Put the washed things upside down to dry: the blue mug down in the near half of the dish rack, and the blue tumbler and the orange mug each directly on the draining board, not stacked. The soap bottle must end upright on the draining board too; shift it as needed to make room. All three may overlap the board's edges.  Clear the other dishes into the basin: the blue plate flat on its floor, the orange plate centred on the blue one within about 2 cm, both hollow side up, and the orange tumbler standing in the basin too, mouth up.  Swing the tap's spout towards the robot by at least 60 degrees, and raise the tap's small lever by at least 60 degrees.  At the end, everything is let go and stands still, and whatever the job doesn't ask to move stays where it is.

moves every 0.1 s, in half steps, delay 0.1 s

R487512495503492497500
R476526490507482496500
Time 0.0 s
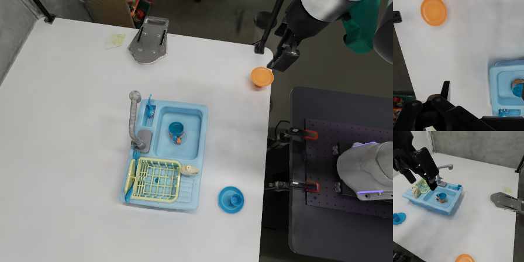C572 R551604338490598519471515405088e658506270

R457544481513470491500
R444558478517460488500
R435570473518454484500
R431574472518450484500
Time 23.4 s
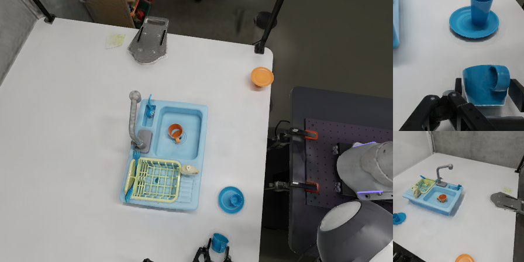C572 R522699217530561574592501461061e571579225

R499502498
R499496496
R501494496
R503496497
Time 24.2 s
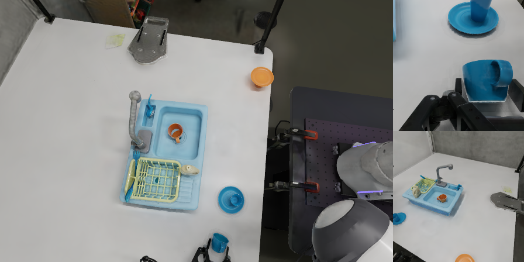C572 R522700216532561572592499460061e571581226

R501496502
R501496502
R501496502501500502460
R501496502501500502460
R501496502501500502460
R501496502501500502460
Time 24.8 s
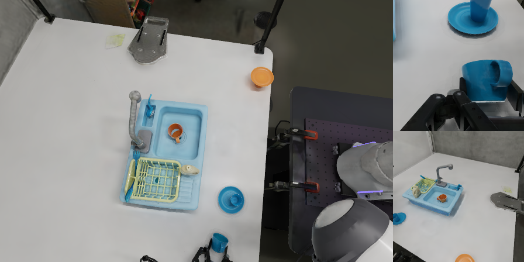C572 R522700216532561572592499460052e571581226

R501498502501500502460
R500500502501500502460
hold
hold
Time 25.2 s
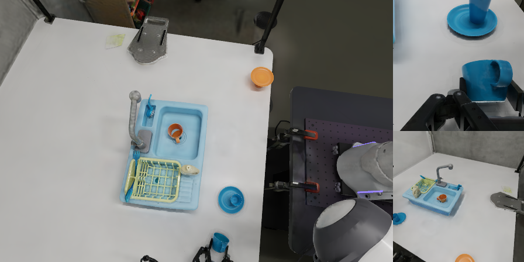C572 R522699216532561573592500460052e571580226

hold
hold
R496482499
R496462499497498503490
R499448504488494514490
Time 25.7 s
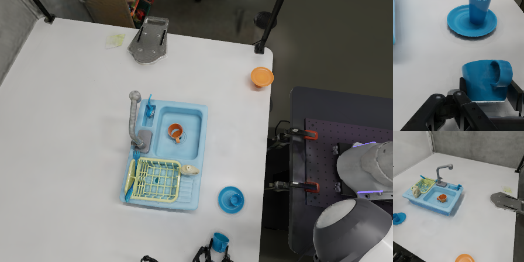C572 R522698216531561573592500460052e571577226

R502440509479492526490
R501438519467492531490
R504436532459492531490
R503434544454494528490
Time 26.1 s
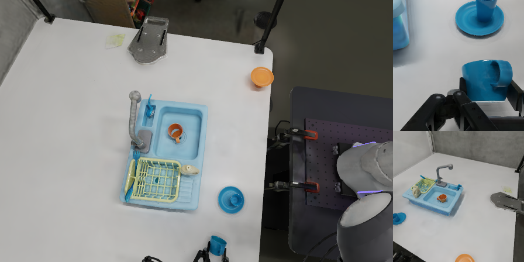C572 R517690216517576563593510464052e573557233

R505438553450494525490
R501440554449496522490
R494440548447496522490
R487438542447494522490
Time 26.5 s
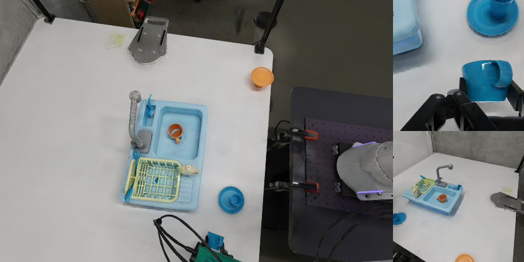C572 R516683222506591542592512462052e577538245

R480438538447492522490
R474436537447490522490
R468436535447490522490
R464436536447490522490
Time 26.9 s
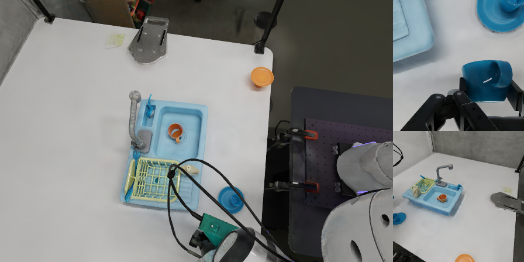C572 R513677227496598519591512460052e582527258

R460436537446492519490
R452436542446492519490
R443438546445492521490
R431442553447492522490
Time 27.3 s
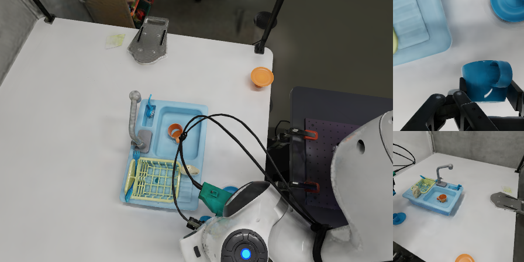C572 R508669232487599491591508460052e585522274

R421446559449494522490
R432460543461494517490
R421474542465496516490
R412482538466496512490
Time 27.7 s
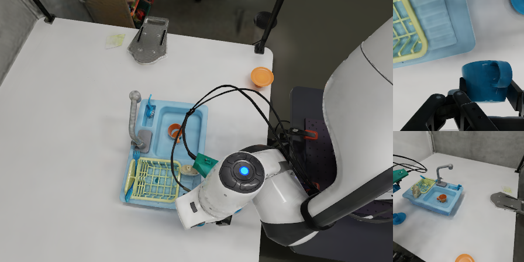C572 R503662242481594472591507460052e587523293

R399482543464496514490
R405486534470498511490
R400496543476498506490
R397504548481498501490
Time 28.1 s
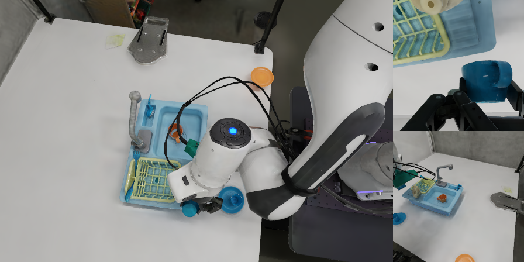C572 R496661248477589461592506460052e587529307

R387506554484496498490
R397506548486498499490
R398510555488498499490
R397514559488498499490
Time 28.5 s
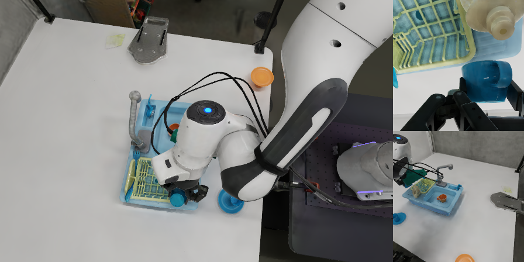C572 R486662254479588457592503461052e585536315

R396518562490498498490
R404536560490498498490
R418554554492498498490
R436554540494498500490
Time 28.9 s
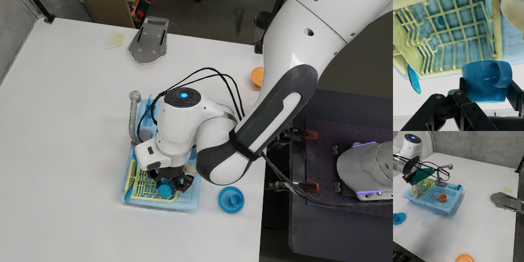C572 R477664261481587455592500461052e582543318

R450560527
R458558518
R462556519
R464544522
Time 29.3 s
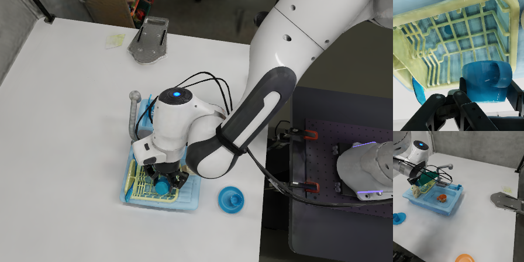C572 R476671261483586452592497462052e579550320

R463540524
R463536526
R465536526
R465538526
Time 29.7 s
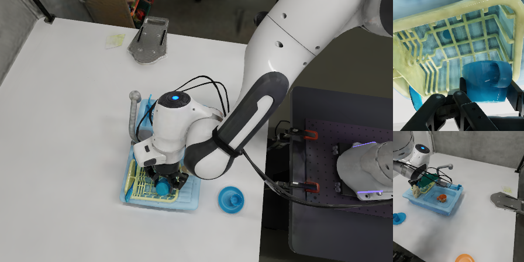C572 R475674261483586452592497462052e578552320

R465540526
R465540526
R465536526503500505490
R465530526503500505490
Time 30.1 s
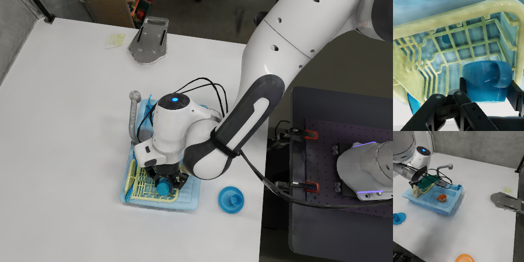C572 R476677261484586451593496462052e577554320

R465526524503500505490
R465522526502500507490
R466520527505500505490
R466520527505500505490
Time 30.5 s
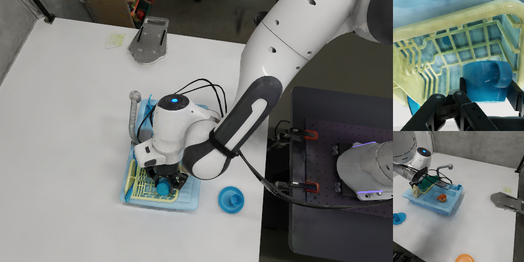C572 R475678261484586451593496462052e576555320

R470518521503500505490
R476512515
R483506508
R491500504
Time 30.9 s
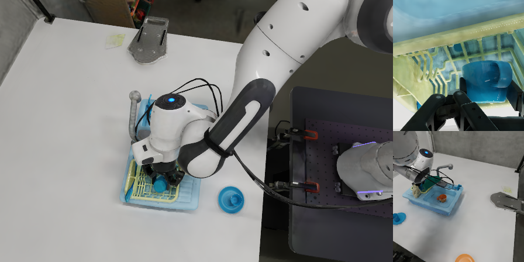C572 R471680264482586453593499462052e575557319

hold
R502496500
R504496499
R504496499
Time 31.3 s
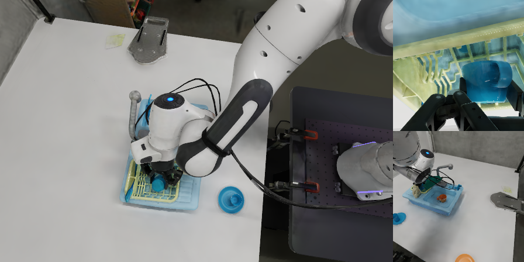C572 R471680264482586453593499462052e575558319

R504496499
R504496499
R504496499
R504496499
R504496499
R504496499
R506502501
R505508503
R505512503498500501490
R505516505
R505518505
R503518505
R503514505
R501512504
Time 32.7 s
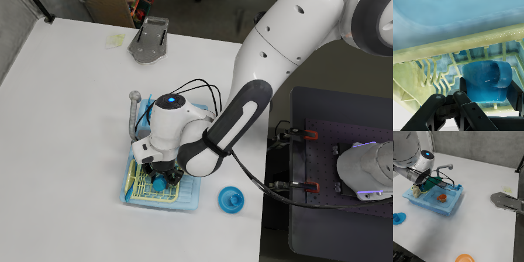C572 R471682265482586453593499462052e575558320

R501510504498500501514
R501508504498500501509
R501508502498500501509
R501508502
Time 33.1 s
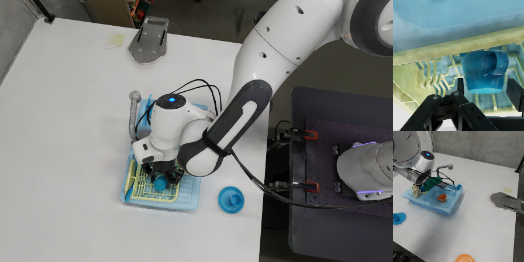C572 R471682265481586452593499463061e575559320

R500506500
hold
hold
R497496497
